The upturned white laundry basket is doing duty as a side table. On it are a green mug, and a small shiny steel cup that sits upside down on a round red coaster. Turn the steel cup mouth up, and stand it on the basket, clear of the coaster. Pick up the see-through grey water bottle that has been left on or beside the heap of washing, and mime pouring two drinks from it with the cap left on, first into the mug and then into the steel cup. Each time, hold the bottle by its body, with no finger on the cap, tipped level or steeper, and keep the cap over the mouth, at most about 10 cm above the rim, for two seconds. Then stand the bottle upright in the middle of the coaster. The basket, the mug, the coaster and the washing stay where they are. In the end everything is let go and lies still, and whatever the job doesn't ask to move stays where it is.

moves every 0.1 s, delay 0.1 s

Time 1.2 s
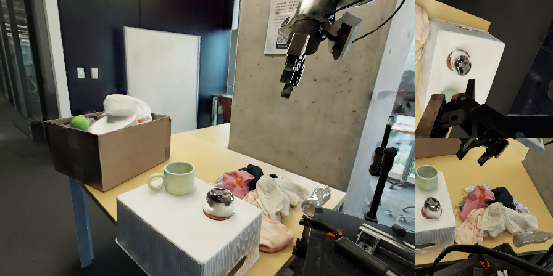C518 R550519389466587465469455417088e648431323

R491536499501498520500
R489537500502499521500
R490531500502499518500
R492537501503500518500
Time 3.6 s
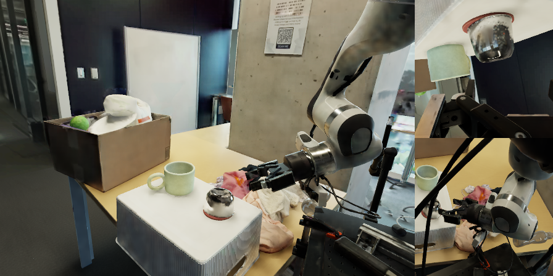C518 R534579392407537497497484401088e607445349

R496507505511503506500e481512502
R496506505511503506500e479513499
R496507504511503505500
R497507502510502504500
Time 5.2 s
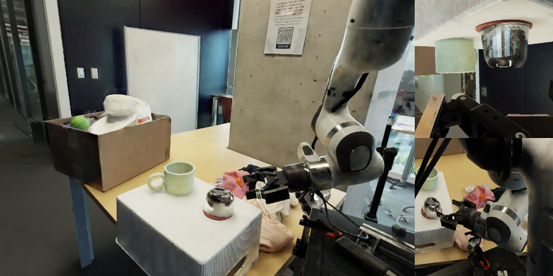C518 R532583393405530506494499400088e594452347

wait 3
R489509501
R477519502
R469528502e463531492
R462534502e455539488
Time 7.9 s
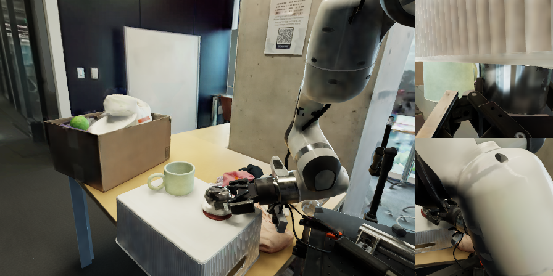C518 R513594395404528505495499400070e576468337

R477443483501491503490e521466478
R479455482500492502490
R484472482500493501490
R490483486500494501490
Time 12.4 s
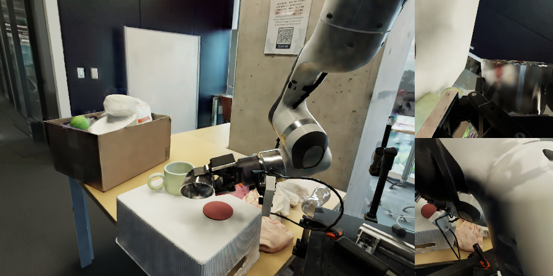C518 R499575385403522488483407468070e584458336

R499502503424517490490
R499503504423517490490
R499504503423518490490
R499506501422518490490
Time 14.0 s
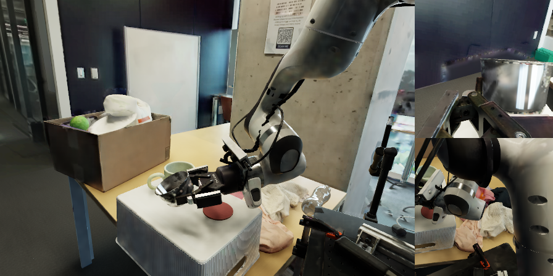C518 R486581378405517475473494596070e584463350

R494533496492496500490
R495531496492497499490
R497530496493498499490
R498528496493499499490
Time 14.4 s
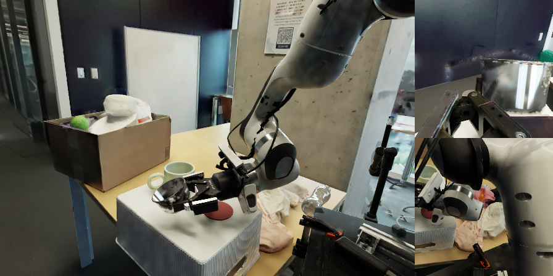C518 R484585378405516472471494595070e582468351

R499528496493499499490
R500526497493499499490
R501526497493500499490
R501526497493500499490
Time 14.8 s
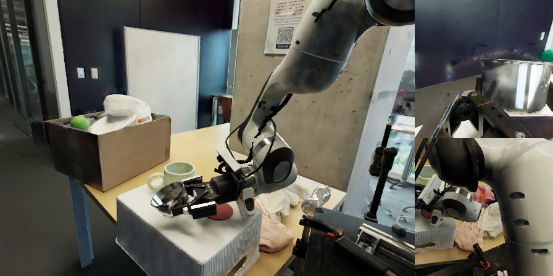C518 R484588377406516471470494595070e580470352

R501524497493500499490
R501521497494500499490
R501519497494500499518
R501518497494500499518
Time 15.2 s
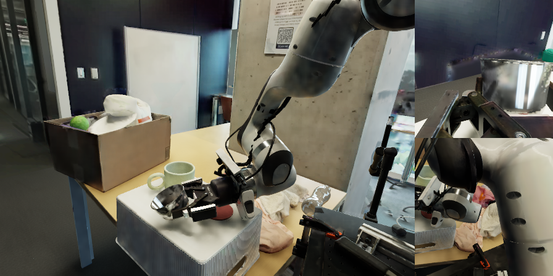C518 R484590378406516471470495595070e580472353

R502518496494500499518
R502518496494500499512
R502518497494500498500
R502516497496500498500
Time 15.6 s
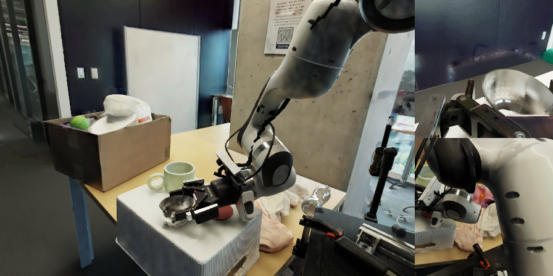C518 R484590378406515471470497595088e579472353

R502516496
R502516495
R502516495
R502516495
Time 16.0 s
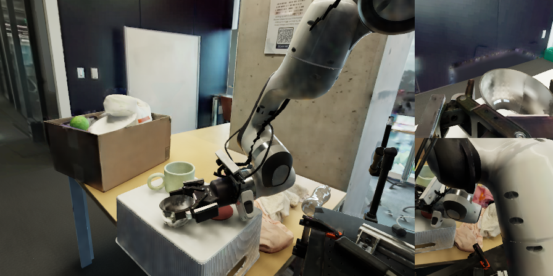C518 R484590378406515471470499596088e580472353

R502516494
R502516494
R502516494
R502516494
R502516494
R502516494
R502516494
R502516494
R502516494
R502516494
R502516494
R502516494
R502516494
R502516494
R502516494
R504503499
R506490503
R519484507
R532477510
R540473511
R545471514501498495500
R546470517503496490500
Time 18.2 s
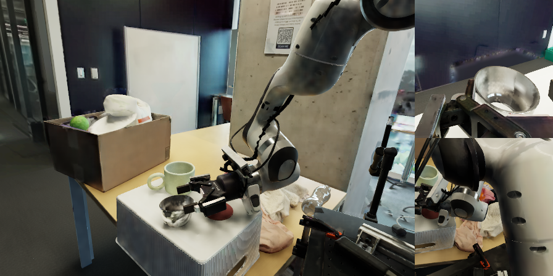C518 R490588382406516469469499595088e582470354

R541470517504495488500
R540475520505496487500
R540481522505497487500
R542487524505497487500
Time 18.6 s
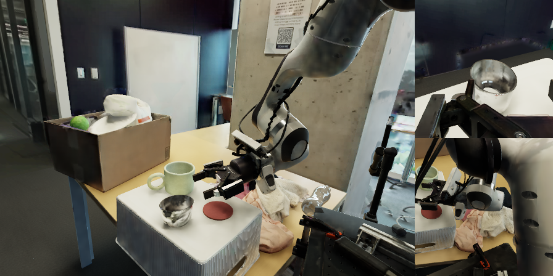C518 R501582390410526465463497593088e587463354

R532492516504498490500
R532494518504498490500
R533496520504498490500
R537496525504498489500e518486504
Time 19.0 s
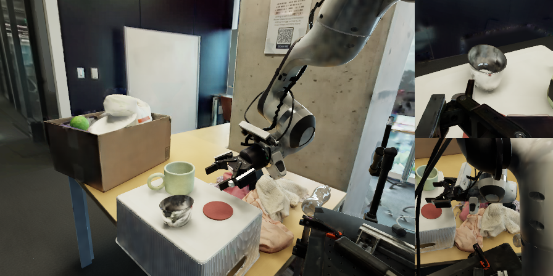C518 R511580397414535462459497591088e591459355

R529494522504499492500e516488503
R528493525504499492500
R530494527504498491500
R533496530505497490500
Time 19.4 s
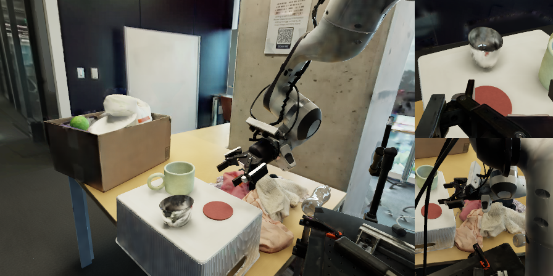C518 R520581403418543461456497590088e594458357

R525496525504498492500
R525497526504499492492
R528498527504498492492
R532500531505497491493
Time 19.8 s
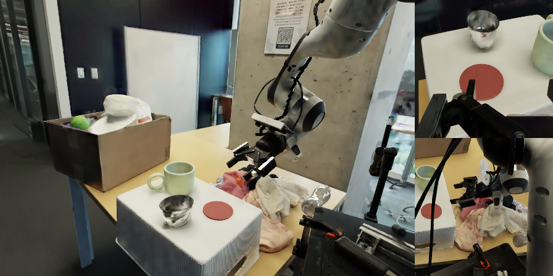C518 R529581411423550460452497588083e596458359

R525500526504498493500
R526502527503498492500
R528504527503497492500
R532505531504497491500
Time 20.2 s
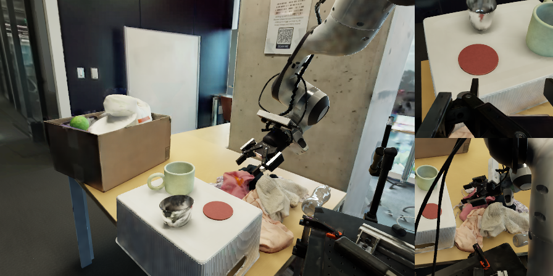C518 R538581419428556460450496586079e598458361

R524503525503497493500
R525503526502497493500
R527504526502497492500
R532505530503496491500e504509514
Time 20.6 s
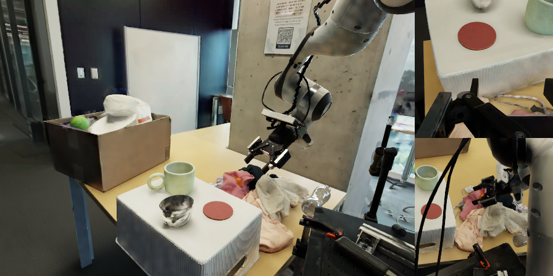C518 R546583426433563461447497585079e598460364

R524503524502497494500e504507511
R525503526503497494500
R527504526503497493500
R532505529503496492500
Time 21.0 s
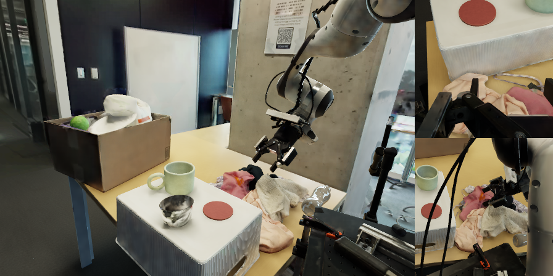C518 R555585434438568461445498583079e599462367

R524503523502497494500
R526504524503496494500
R528506526503496493500
R533507529504495492500
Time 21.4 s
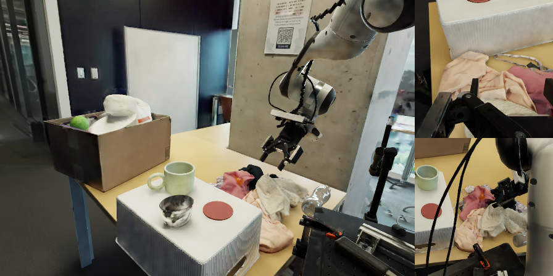C518 R564587441444573461443499582079e600465371

R525505523503496494500
R527505523503495494500
R530507524504494493500
R534508527505494492500
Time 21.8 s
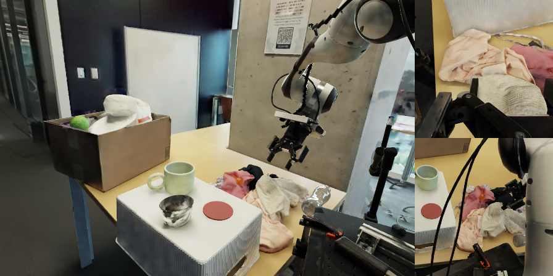C518 R573589447450578462441501580079e601468374

R526506522504495494500
R527507522504495494500e505511512
R530508523504494493500e506512513
R535509526505494493500
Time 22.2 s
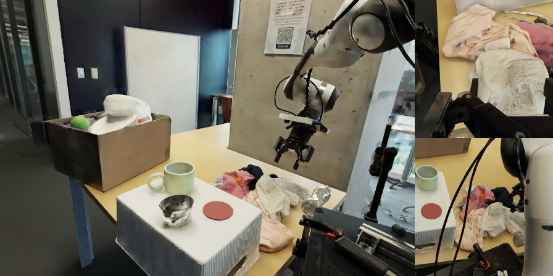C518 R583592453457582463438503578079e601472377

R526507522504495495500
R527509523505495494500
R530512523505494493500
R534514525506493492500
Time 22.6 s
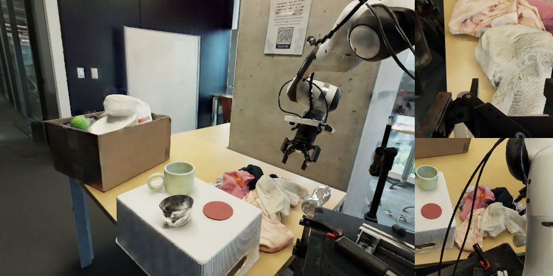C518 R593595458463585463436505576079e603475381

R527511522506495493500
R529512522506495493500
R532514523507494492500
R537516524507493491500
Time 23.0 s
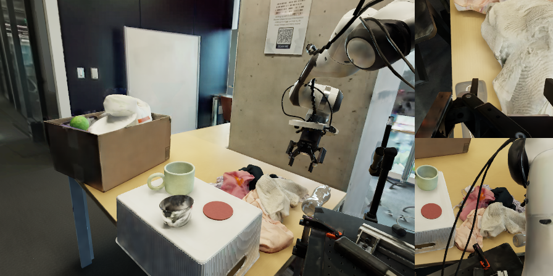C518 R602599463469588464433507574079e605479384

R529512520506494492500
R530514519506494492500
R532516519507494491500
R534517519508493491500
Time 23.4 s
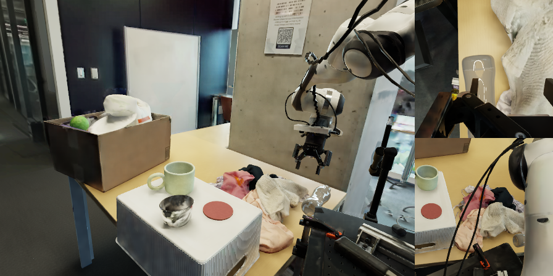C518 R613605467478592467431510572079e605484386

R529514517507494492500
R524514513506494492500
R519512511506494492500
R516511510506494493500
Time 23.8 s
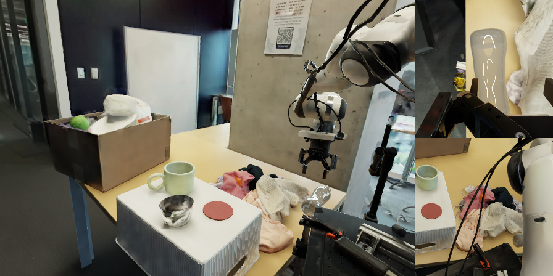C518 R621610469485594469430511570079e605487388

R513509509506494493500e495503498
R511507507505495494500
R508505506505495495500
R505504505505496496500
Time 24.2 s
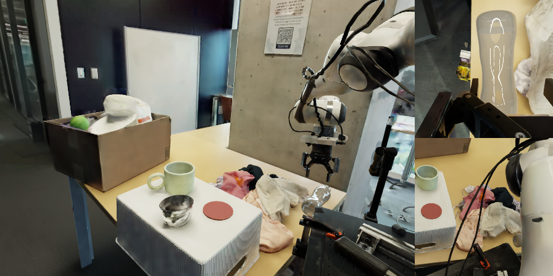C518 R626614470491595471428514568079e605489388

R505503504505496496500
R505503503504496496500
R504502502504496496500
R502500502504496497500
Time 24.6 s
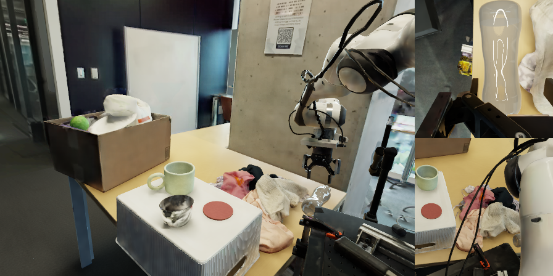C518 R628616471495596473428515567079e604491388

R500498502503497498500
R499497502503497498500
R499496503503497498500
R499496503503497499500
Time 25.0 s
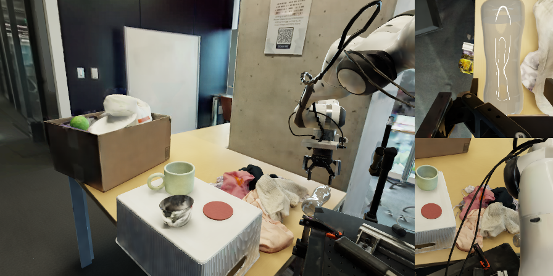C518 R629617471496596473427515567079e604491388

R498496501503498499500
R499495500
R499495499
R499494499
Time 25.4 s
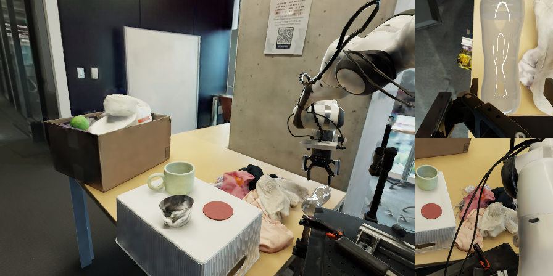C518 R629617471498597476426515565079e603491388

R499495499
R500496499
hold
hold
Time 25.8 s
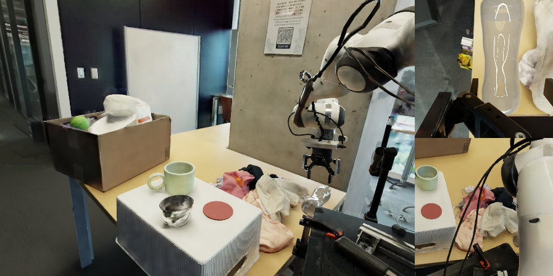C518 R629616471497597476426514566079e602490387

hold
R499502501
R499502501
R499502501
R499502501
R499502501
R499502501
R500502501
R500501501
R501501502
R501501502
R501515496501500501500
R500529491503500503500
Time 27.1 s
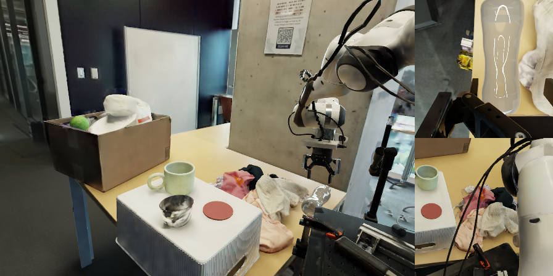C518 R628616471497597476426514566079e602489387

R501536487503500504500
R500540486503501503500
R500540488502501503500
R499534492502501502500
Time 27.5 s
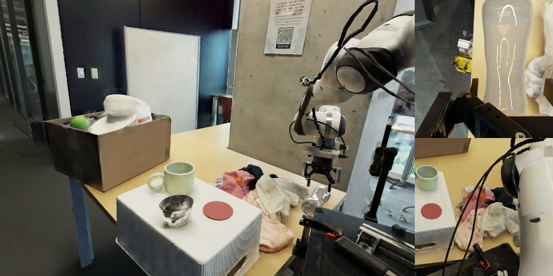C518 R628625467495597478425511565079e602492388

R499529495
R499523497
R499518499
R500512501501501502460
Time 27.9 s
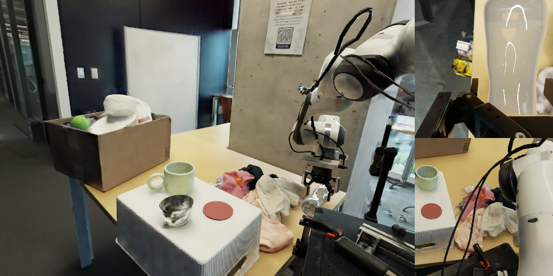C518 R628633464495598478425511565079e602495388

R500508503501501502460
R500505504501501502460
R500504505502501502460
R499504504501501502460
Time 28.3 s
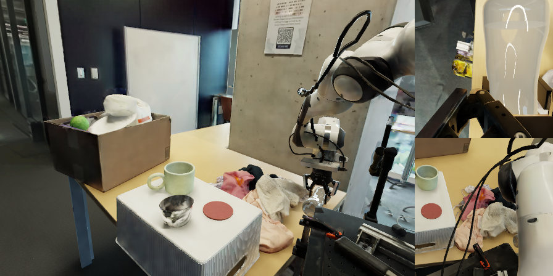C518 R628635464495597478425511565054e602496389

R499504504501501502460
R500504504501501501460
R500503503501501501460
R500503503
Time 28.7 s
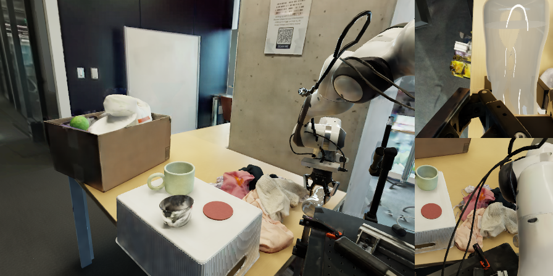C518 R628635464494598479426509566052e602496389

R500503502
R500503501
R500503501
R500495500
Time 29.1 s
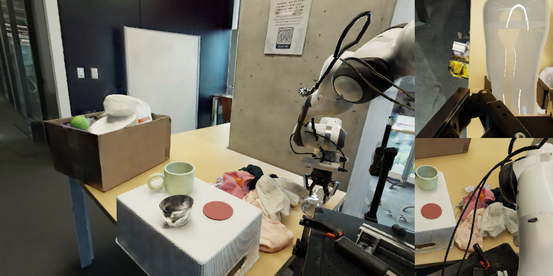C518 R627635465493598480426508567052e602497389

R500488501
R498468501499500498490
R496449500498500498490
R488430498496500497490e494455482
R479416495494501496490
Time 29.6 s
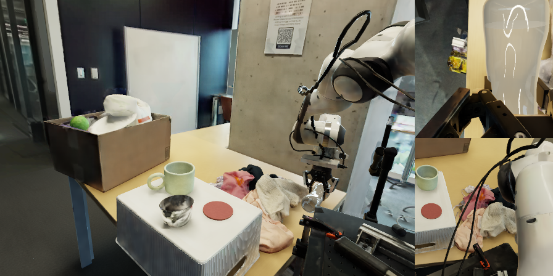C518 R627629469495598481425509565052e601494387

R481431490494502497490
R488451486495502499490
R497472482495502499490
R505485479495502498490
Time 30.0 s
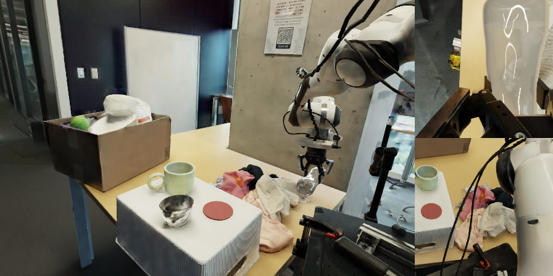C518 R621615471496598480425510565052e600487384

R507488480495502498490
R505487482496502498490
R501486486497502499490
R498487491
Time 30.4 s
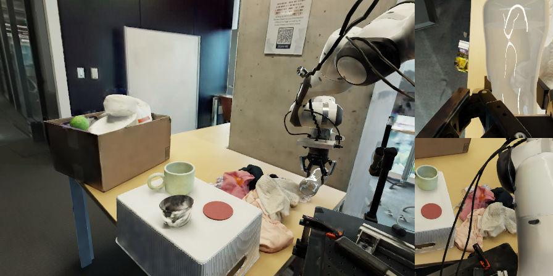C518 R623614468498597477425513565052e600486384

R497490495
R499495498
hold
R502502501
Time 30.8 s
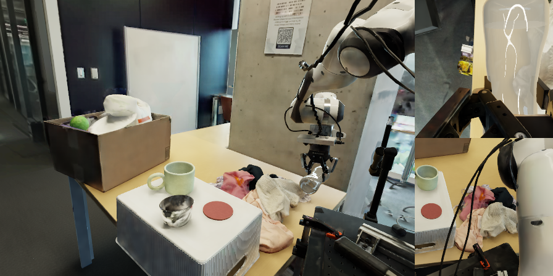C518 R622611466497597476426514566052e600482382

R502503502
R501503502
R501503503
R501503503
R501503503
R501503503
R501503503
R501503503
R501502503
R500502503
